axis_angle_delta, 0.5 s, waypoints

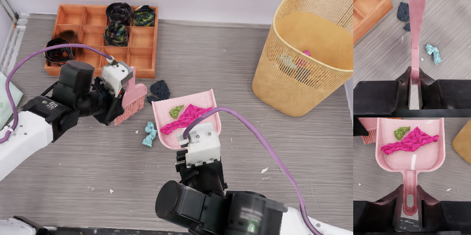R 181 -75 249, 85 16 -50, 24 -97 10, 25. L 347 124 128, 51 -51 -70, -65 -75 7, 10. Camera 4 -33 863, 40 1 -92, 5 -100 2

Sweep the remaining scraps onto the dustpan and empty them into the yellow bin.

right position: 7.1 -7.2 9.9; rotation: -0.24 -0.59 0.77 5.8; gripper: 0.0
left position: 5.2 -4.3 2.0; rotation: 0.09 -0.19 0.98 28.5; gripper: 0.0
